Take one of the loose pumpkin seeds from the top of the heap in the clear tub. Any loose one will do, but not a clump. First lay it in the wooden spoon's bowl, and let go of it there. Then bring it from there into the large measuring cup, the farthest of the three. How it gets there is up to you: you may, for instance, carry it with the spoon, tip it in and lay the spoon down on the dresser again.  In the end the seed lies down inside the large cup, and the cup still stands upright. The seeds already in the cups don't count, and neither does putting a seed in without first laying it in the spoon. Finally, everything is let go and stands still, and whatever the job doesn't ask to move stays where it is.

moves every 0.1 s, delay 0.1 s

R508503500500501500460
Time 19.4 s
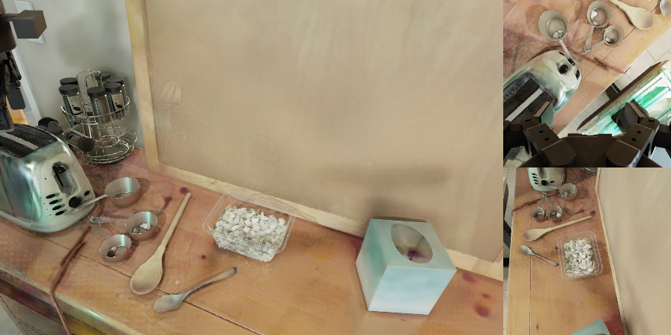C535 R398563373498600496536497407085

R516505500500503500460
R537513499500507500460
R556519498500510500490
R576527497501514500460
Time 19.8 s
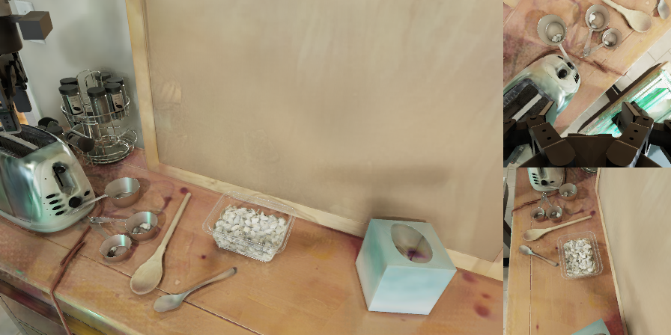C535 R402564373498600497534497406070

R591533497501516500460
R601537496501518500470
R606539496501519500474
R609540495500520500478
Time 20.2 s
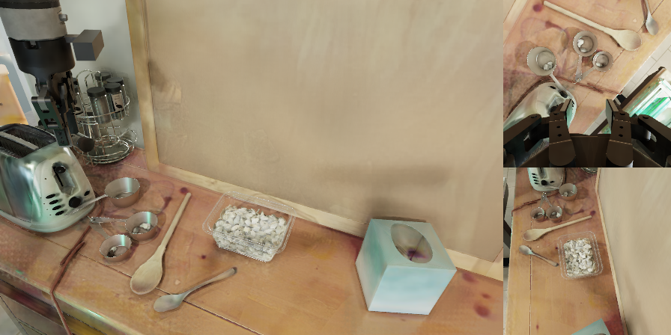C535 R422570373498600498522498402036

R610540495500520499488
R611540495500520499500
R612540495501520499500
R612539495501520499500
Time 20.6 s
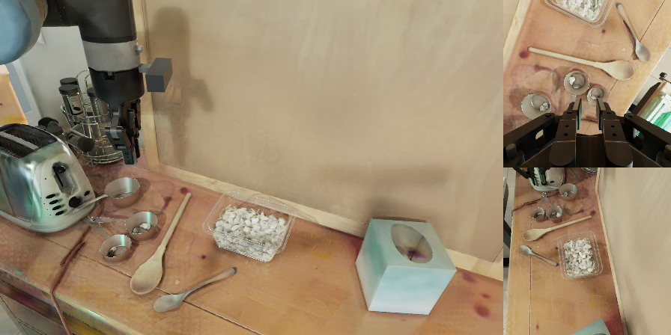C535 R449579372498600498506498400019

R612539495501520499500
R611541495501520499500
R611544496501520499500
R603549496500519499500
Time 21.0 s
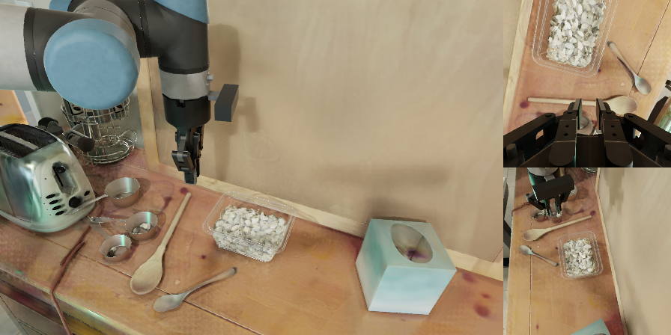C535 R476588371500600499489499401019

R596553496500518500500
R579554497500515500500
R563555497500513500500
R545547497500509500500
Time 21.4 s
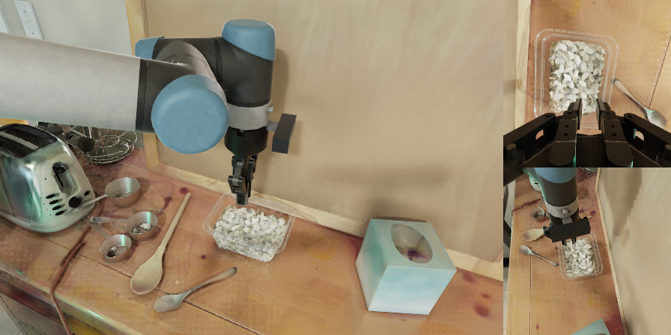C535 R499600370500600500475500403019

R531540498500507500500
R519528498500504500500
R511518499
R506511499
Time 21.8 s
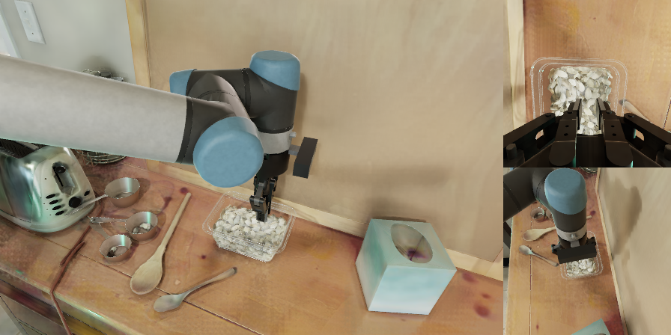C535 R507609370501600500469500405019

R503506499
R501504499
R501503499
R500503499
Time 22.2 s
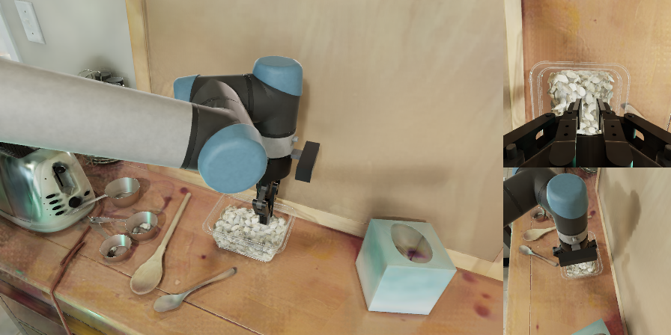C535 R508611370501600500468500405019

R500502499
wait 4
R497507501500499501500
R495514502500497501500
R493524503500497501500
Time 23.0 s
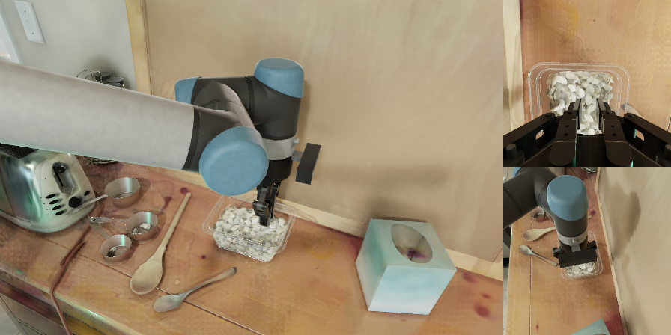C535 R509612370500600500468500405019

R493532503500496500500
R494532503
R495529503
R497523502
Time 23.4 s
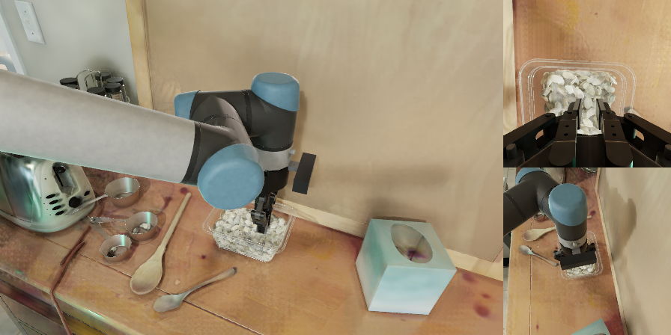C535 R508618370500600500470500405019

R497518502
R498512502
R498508502
R498505502
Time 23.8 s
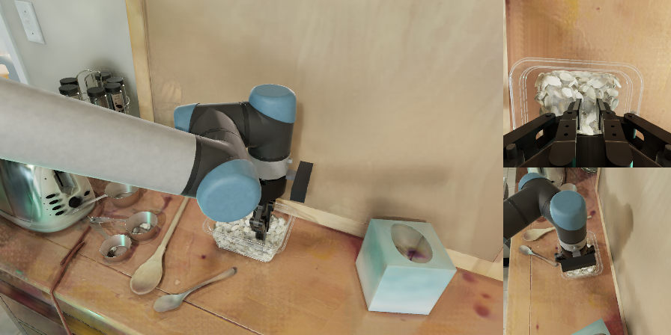C535 R507622370501600500471500404019

R497504502
R497504502
R497503502
R497503502
R497503502
R497502502500500501481
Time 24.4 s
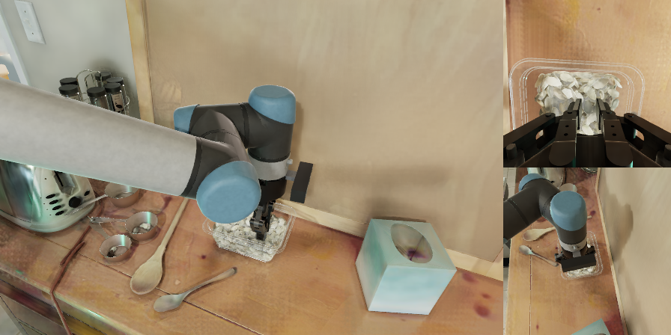C535 R507622370501600500471500404019

R497501501500500501481
R497501501500500501481
R497501501
R497501501500499501488
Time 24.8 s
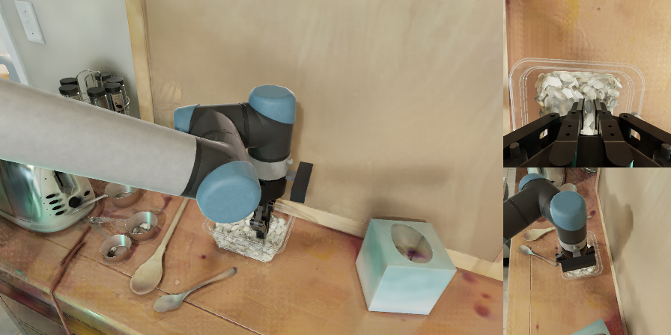C535 R507622370501600500471500404012

R497501502500499501490
R498501502500499501490
R498501502500500501490
R498501502
R498501502
R498501502
R498501502
R498493501
R498486501
R486473496500508500490
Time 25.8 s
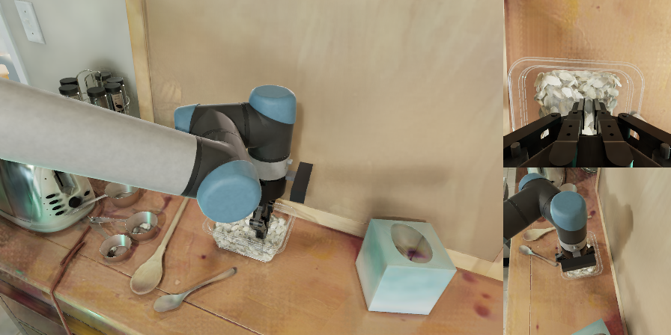C535 R507622370500600500471500404010

R474461491500517500490
R453464482500532500490
R435472473500545500490
R422482467500554500490
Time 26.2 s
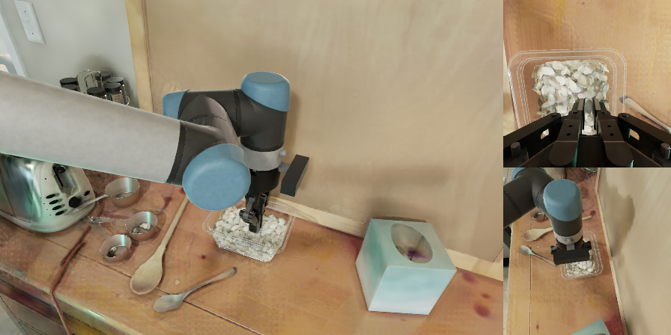C535 R502615368499600500459499409010

R413490464500560500490
R409498462500563500491
R407504461500564500491
R409510462500563500491
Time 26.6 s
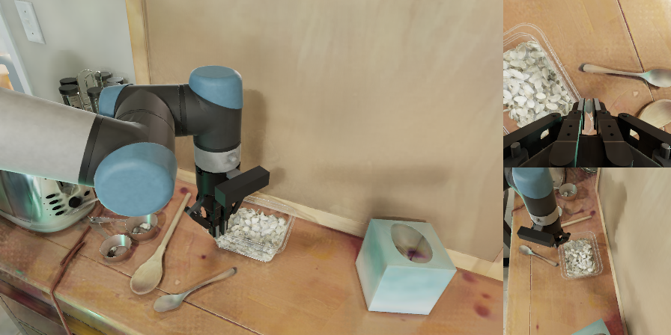C535 R482613360499600500421499438010

R412513463500561500491
R422514468500554500491
R431514472500548500491
R447511479500537499491
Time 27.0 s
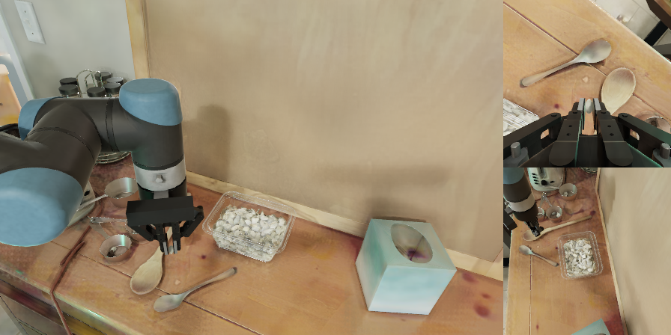C535 R461615351498600500401498484010

R460509484500528499491
R474505490500518499491
R484503494500510499491
R491501497500505500491
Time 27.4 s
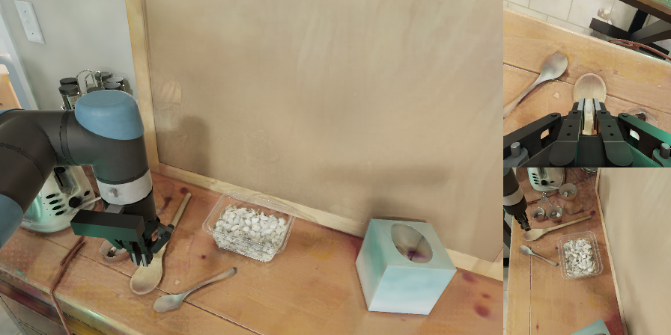C535 R451618346499600500401499511010

R495500498
R497499499
hold
hold
